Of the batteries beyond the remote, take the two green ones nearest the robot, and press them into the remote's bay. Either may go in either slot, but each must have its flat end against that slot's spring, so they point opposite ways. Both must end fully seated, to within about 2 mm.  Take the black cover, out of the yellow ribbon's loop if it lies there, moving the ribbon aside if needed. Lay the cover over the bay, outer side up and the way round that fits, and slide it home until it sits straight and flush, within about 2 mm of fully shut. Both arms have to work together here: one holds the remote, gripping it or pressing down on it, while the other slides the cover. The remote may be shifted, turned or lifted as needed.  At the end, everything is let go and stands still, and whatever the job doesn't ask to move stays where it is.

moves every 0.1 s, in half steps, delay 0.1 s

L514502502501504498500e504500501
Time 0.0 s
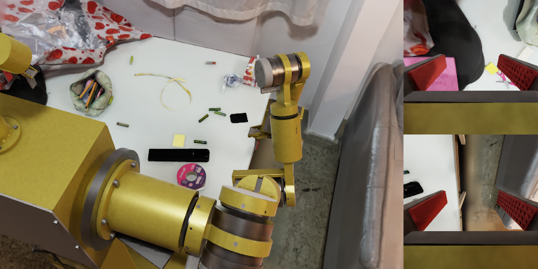C553 R550725402497600501595503470084e548697357 L347725472499600501595501468085e323696433

L555508505500518494500e516498503
L609514506499536489500e532494506
L658518499499548483500e546490508
L698520480500558479500e556488508
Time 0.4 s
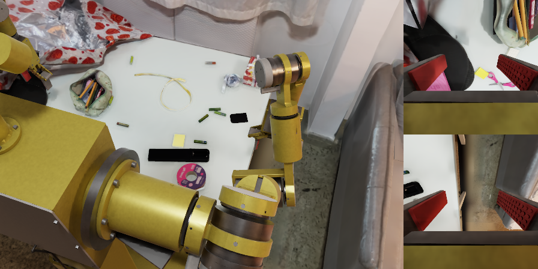C553 R550725402497600501595503470084e548697357 L365728473506600501587495451085e328696434

L725518453500566475500e567484507
L741514424498570472500e574480505
L739510398500568473500e579474502
L723506375500564473500e578472498
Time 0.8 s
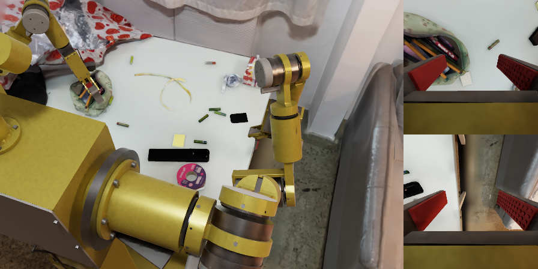C553 R550725402497600501595503470084e548697357 L416732460526596493550480416085e343692435

L698504362500560475500e575470495
L669500361501554477500e571468494
L637500370502546482500e561470492
L603502390500536485500e551474491
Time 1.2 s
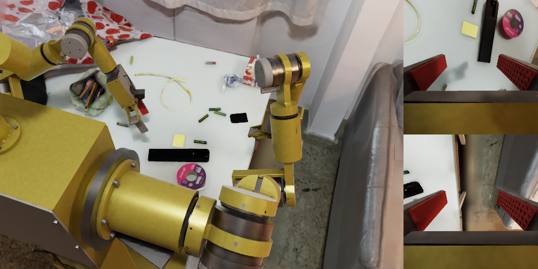C553 R550725402497600501595503470084e548697357 L458732431538590479505475403085e358686434

L571504418501526490500e537482491
L537502451502514494500e520488496
L510500482501506498500e504496499
hold
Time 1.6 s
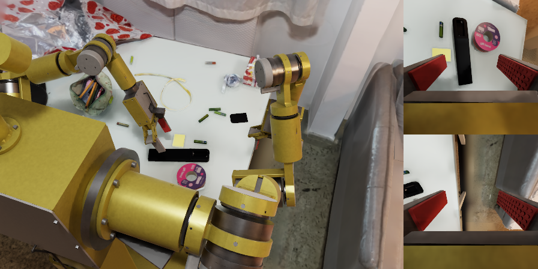C553 R550725402497600501595503470084e548697357 L472732416541587473488476404085e366682432

hold
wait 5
R494502506e499498504
R476504528499502502500e494494513
R456508553499506504500e489486526
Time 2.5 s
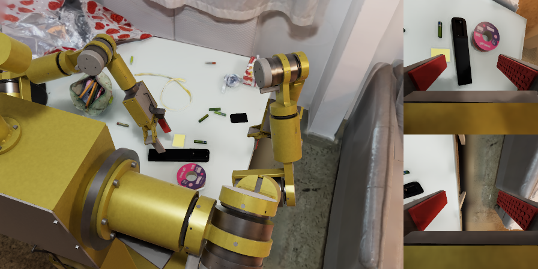C553 R549726404497600501595503469084e548696358 L472732415540587473487476404085e366682432

R435514571498508506500e485478535
R416518584498508506500e480472544
R402522590496512505500e473466550
R393526590494516504500e470458553
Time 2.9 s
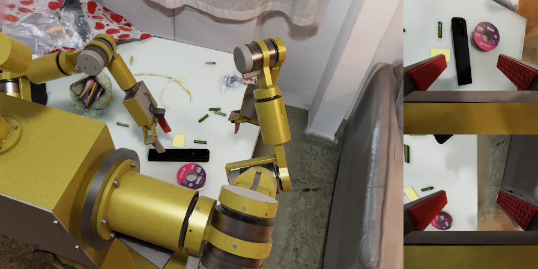C553 R533729421493600500592506462084e544691365 L471732415540587473487476404085e366682432

R391528585496518501500e468454555
R396530576494520498500e464450552
R406534569495522496500e463448549
R423534561498524493500e463450543
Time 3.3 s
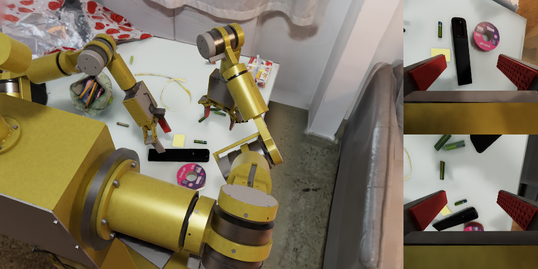C553 R510736439492600498585505448084e537681377 L471732415540587473487476404085e366682432

R439530554501526492500e465454537
R454526546502524492500e467458529
R473522538502520492500e474464523
R483514526502516492500e480472517
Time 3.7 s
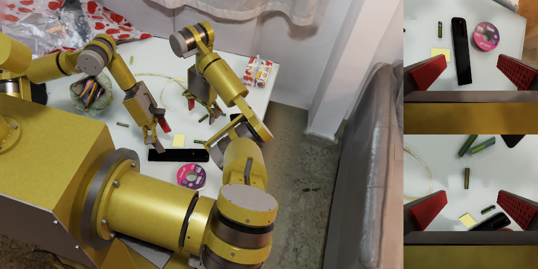C553 R497743450497600499574501432084e530672384 L471732415540587473487476404085e366682432

R491508516501508496500e486482510
R498502506e494492504
hold
hold
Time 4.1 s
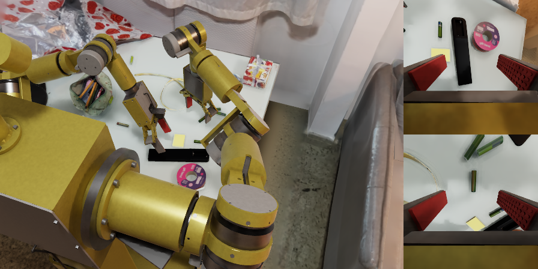C553 R496744453500600500570500428084e528669386 L471732415540587473487476404085e366682432

hold
hold
R502502501500500500460
R504504501500502500460
R504506499500502500460
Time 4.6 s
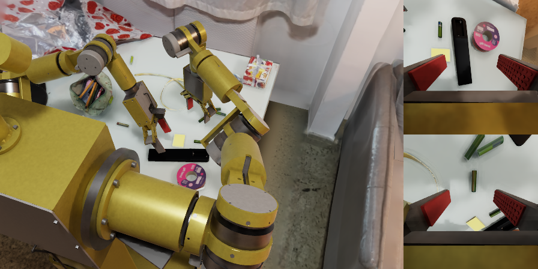C553 R495744453500600500570500428065e528669386 L471732415540587473487476404085e366682432

R506508500500500500471
R504506501500500500491
R502506501
R504508499
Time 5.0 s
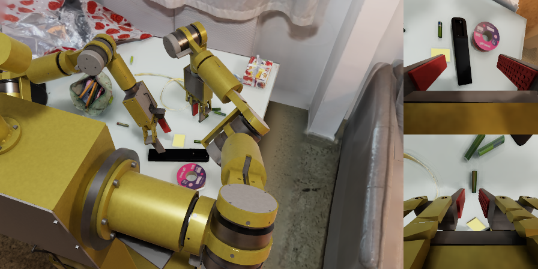C553 R496745453499600500569501428025e528669386 L471732415540587473487476404085e366682432

R504506499
R502506501
R502506501
R503506499
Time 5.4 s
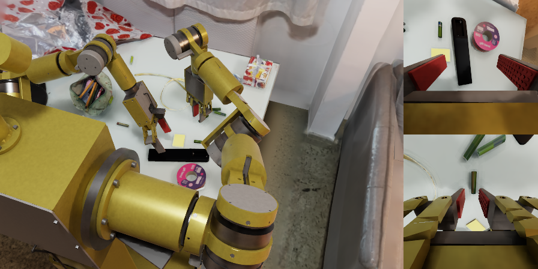C553 R496747453499600500569501428025e528670386 L471732415540587473487476404085e366682432

R502506501
R502506501
R500506500
R500506500
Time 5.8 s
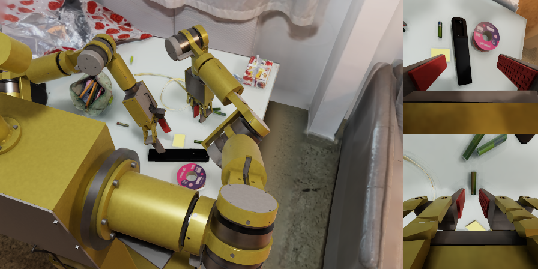C553 R496748453499600500569501428025e528670385 L471732415540587473487476404085e366682432

R500504500
R500504500
R500504500
R500506500
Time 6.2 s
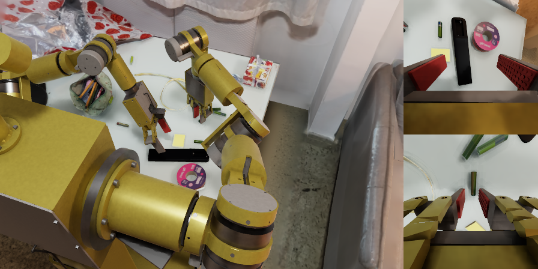C553 R496749453499600500569501428025e528670385 L471732415540587473487476404085e366682432

R500506500
R503506499
R502504501
hold
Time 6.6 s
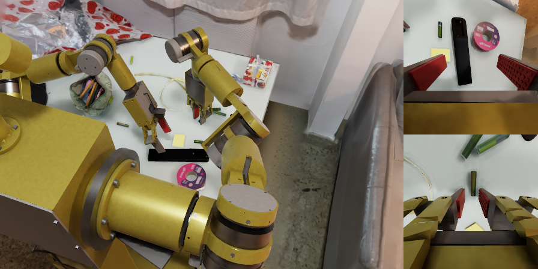C553 R496750453499600500569501428025e528671385 L471732415540587473487476404085e366682432

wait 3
R500502500
R500504500
R500504500
hold
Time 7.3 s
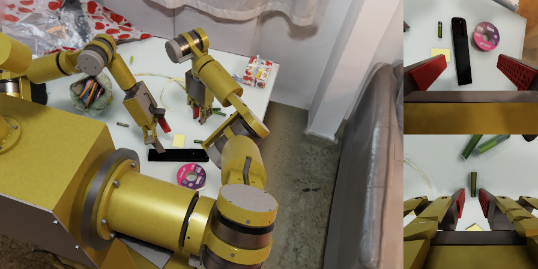C553 R497750453499600500569501428025e528671385 L471732415540587473487476404085e366682432

R501504498
R500504500
R500504500
hold
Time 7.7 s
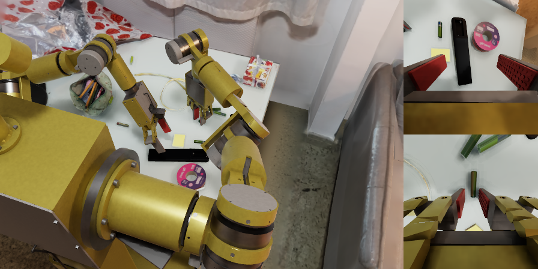C553 R496751453499600500569501428025e528671385 L471732415540587473487476404085e366682432

R500504500
R500504500
R500504500
R500504500
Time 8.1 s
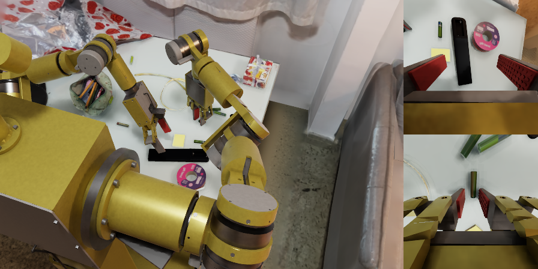C553 R496752453499600500569501428025e528671385 L471732415540587473487476404085e366682432

R501504498
R500500500
hold
R501500498
R499498497
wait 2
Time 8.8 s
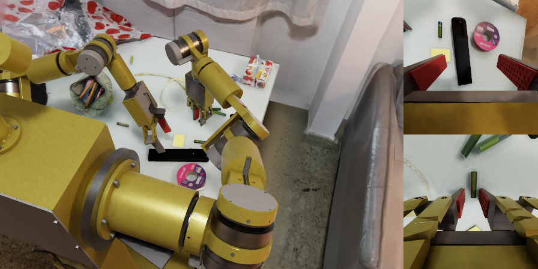C553 R496752453499600500569501428025e528672385 L471732415540587473487476404085e366682432

hold
R500498500 L499502502500500500460
L499504502500500500460
R500498500500500500486 L500504500500500500460
R502500501500500500486 L500506500500500500460
R500500500500500500480 L500510500500500500464
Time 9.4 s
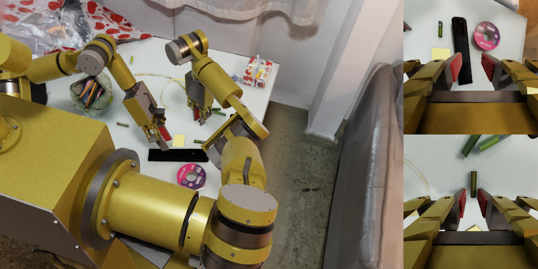C553 R496752453499600500570501428015e528672385 L471732416540587473487476404029e366682432

R500498500500500500491 L500512500500500500479
R500500500500500500492 L498514499
R500500500500500500492 L497514501
R500488500 L499512502e502514488
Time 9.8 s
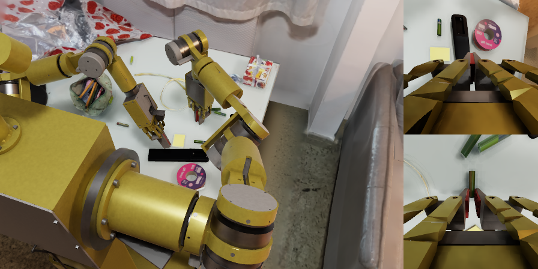C553 R496752453499600500570501428009e528672385 L471735416541587473487476404000e365683432

R500476500 L500510500e502514486
R499472502 L501510496
R500474500 L500510500
R499480489499506502492 L497508501
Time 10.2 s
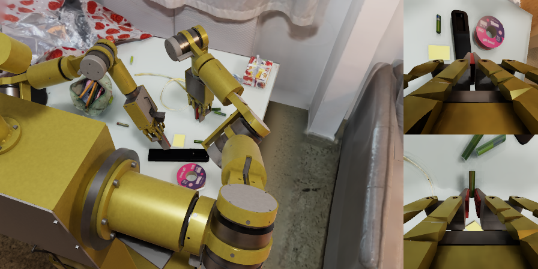C553 R497747453499600500570500428009e529670385 L471737416540587473487476404000e365685430

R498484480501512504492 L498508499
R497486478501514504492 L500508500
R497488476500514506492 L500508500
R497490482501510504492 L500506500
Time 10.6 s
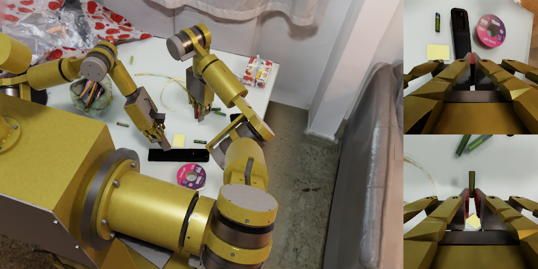C553 R496743449496600501563503422008e532673383 L471739416541587473487476404000e365686430

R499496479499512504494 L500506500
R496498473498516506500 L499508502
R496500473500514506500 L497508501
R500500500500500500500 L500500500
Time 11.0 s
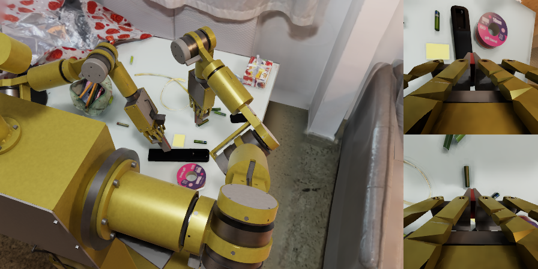C553 R495742444493600501554505416000e535677381 L471740416540587473487476404000e365687430

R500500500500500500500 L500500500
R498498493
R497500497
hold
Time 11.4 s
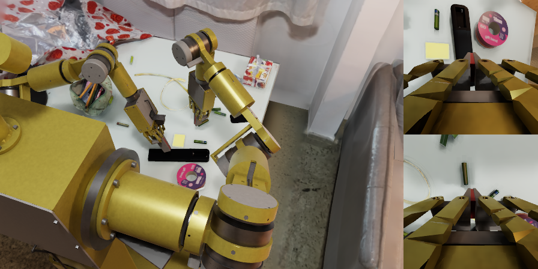C553 R495742443492600501553505415000e535678380 L471740416540587473487476404000e364687429

hold
R503506505501498498527
R503510509499496496527
R505512512500496494524 L500502500
R503512516500496494507 L500504500
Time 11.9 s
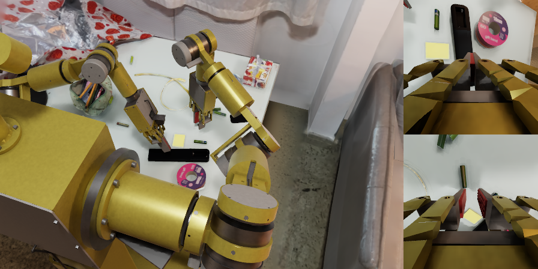C553 R496744444494600500554503416023e535677380 L471740416540587473487476404000e364687429

R503510511
R501508509501496498500 L500504500
R504510508501496496500 L500504500
R502510507499496496500 L500504500e503508490
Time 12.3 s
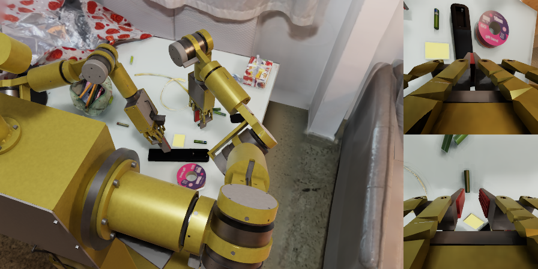C553 R497746446497600500556502417026e533676381 L471741416540587473487476404000e364687429

R500508506 Le503508490
R501508504 L500502500
R501510503 L500502500
R501508503501498498500 L500502500
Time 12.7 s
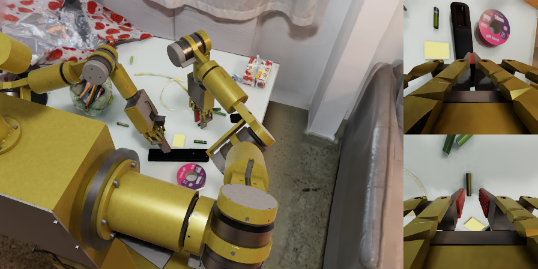C553 R497748448498600500557501418026e532675382 L471742416541587473487476404000e364688428

R499508502 L500502500
R499508502 L500504500
R500506500
R500506500 L500502500
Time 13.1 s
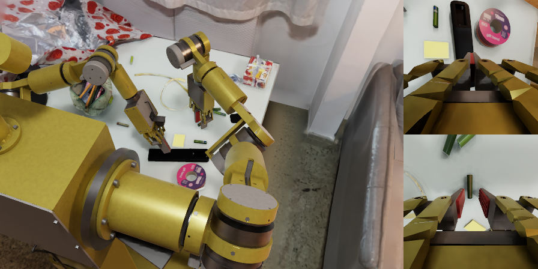C553 R498750448499600500558500419026e531675382 L471742416540587473487476404000e364688428

R500506500 L500504500
R500504500 L500504500
R500504500 L500504500
hold
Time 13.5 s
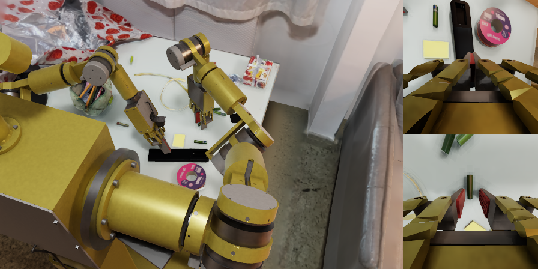C553 R498751448499600500558501419026e531676382 L471743416540587473487476404000e364689428

R500504500 L500504500
R500504500 L500504500
R500504500 L500504500
hold
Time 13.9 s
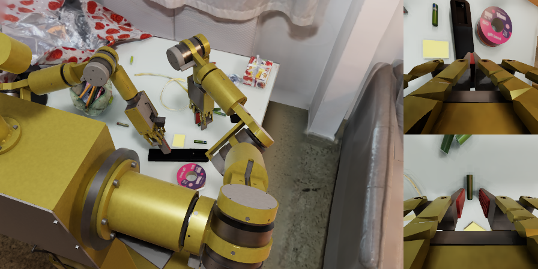C553 R498751448499600500558501418026e531676382 L471743416540587473487476404000e364689428

R500500500500500500485 L500504500
R500500500500500500485 L500506500
R500500500500500500490 L500504500
R500500500500500500491 L500504500
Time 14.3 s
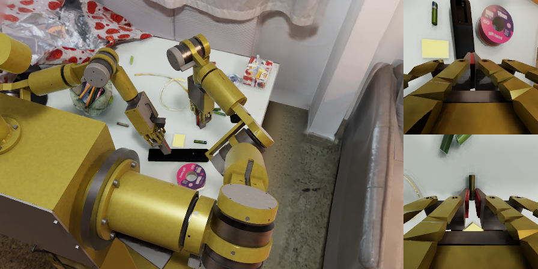C553 R498752448499600500558500418009e531676382 L471744416540587473487476404000e364689428

R500500500500500500491 L500504500
R498500499500500500492
R498500499500500500492 L500502500
R500500500500500500492
Le502506492
Le502506492
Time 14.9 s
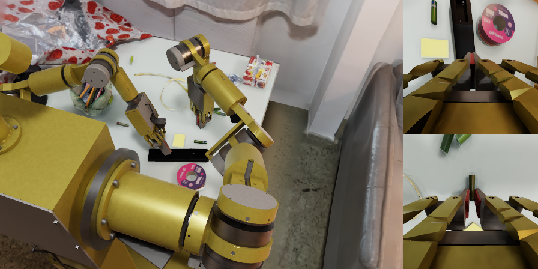C553 R498752448499600500558500419009e531676382 L471745416540587473487476404000e364689427

hold
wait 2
R500476500
R500452500
R499464491499506502492
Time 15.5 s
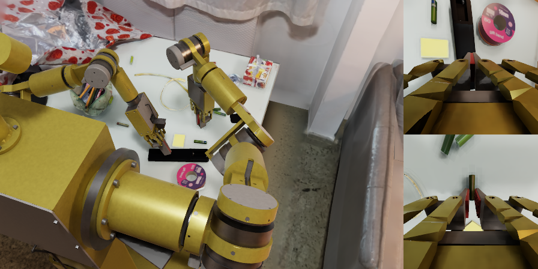C553 R498749448500600500558500419009e532676382 L471745416541587473487476404000e364690427

R498482480501512504492
R497488476500512506492
R497490476500512506492
R496490480501512504492
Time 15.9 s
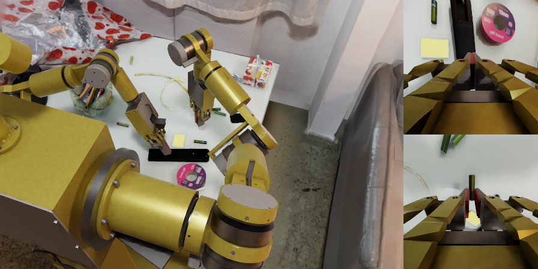C553 R496743445496600501552503414009e534677381 L471745416541587473487476404000e364690427

R497494476498512506492
R498498474498514506492
R498500474500514506492
R496500473500514506492
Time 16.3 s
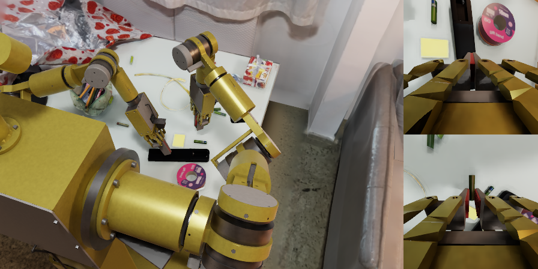C553 R496742439492600500542504409009e536681377 L471745416540587473487476404000e364690427

R497500478498512506492
R497500478498512506492
R498500474498514506492
R498500472498514506492
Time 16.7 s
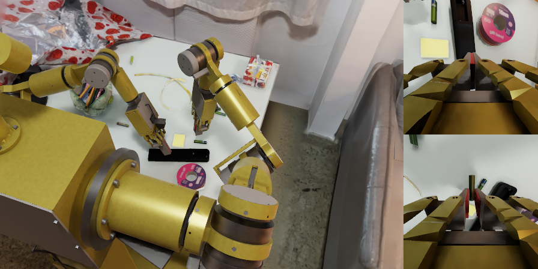C553 R495742434487599500532505406009e538686373 L471745416540587473487476404000e364690427

R496500473500514506492
R497500478500512506492
R499500479498512506492e513512485
R497500476496512505492e511512485
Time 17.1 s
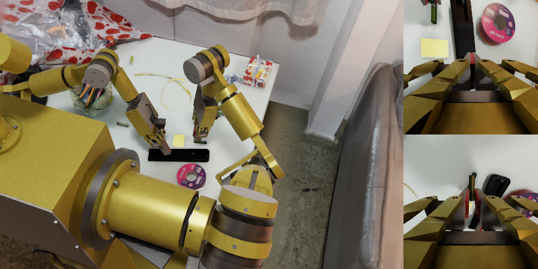C553 R494742428483598501522505403009e540691369 L471745416540587473487476404000e364690427

R499500479496510505492
R498500480498510506492
R499500483499510504492
R499502485499508504492
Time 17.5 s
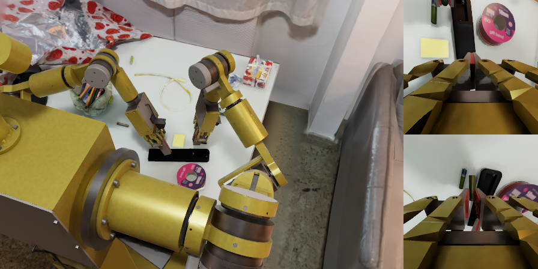C553 R494742424479598501514504401009e541694366 L471745416540587473487476404000e364690427

R497500489499506502492
R499500489499506502492
R499500489499506504492
R500500487497506503492
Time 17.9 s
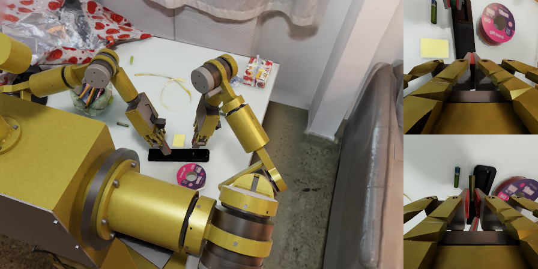C553 R493742421477597501509503400009e541696363 L471745416540587473487476404000e364690427

R499500489
R499500491499504502492
R498500493
R500500494499504502492
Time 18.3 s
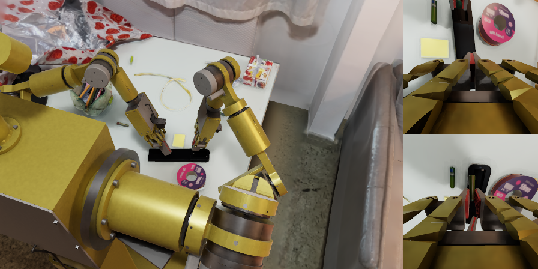C553 R493742419475597501506502400009e541698362 L471745416540587473487476404000e364690427

R500500494
R500500494499504502492
R500500494
R499500496500502500492
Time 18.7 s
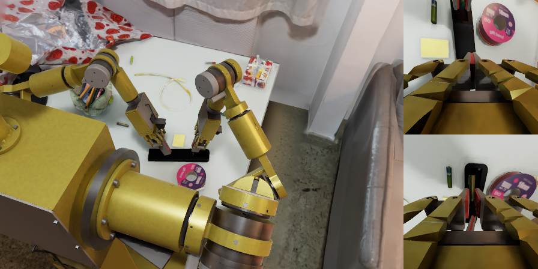C553 R493742418474597501503502400009e541699360 L471745416540587473487476404000e364690427

R499500496498504499492
R499500496
R499500496499502502492
R499500496
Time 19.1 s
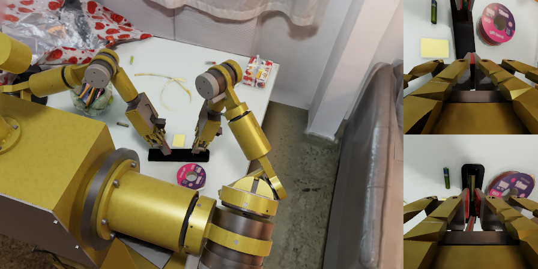C553 R493742417474597501501501400009e541699360 L471745416540587473487476404000e364690427

R501500496499502502492
R499500496
R499500496499504502492
R499500496
